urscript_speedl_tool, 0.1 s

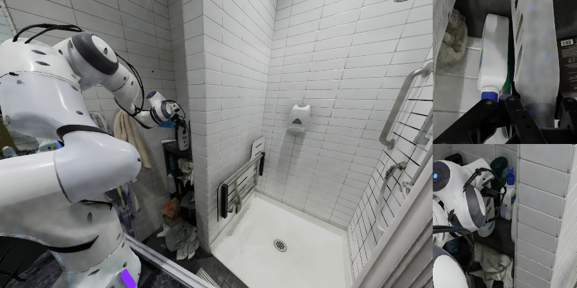R -259 234 1023, 31 69 65, -91 0 42, 34. Camera 544, 0 34 94, 100 0 0

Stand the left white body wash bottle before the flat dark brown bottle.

speedl(in_tool([0.000, 0.000, 0.000, 0.00, 0.00, 0.00]), a=5)
rq_move(255)
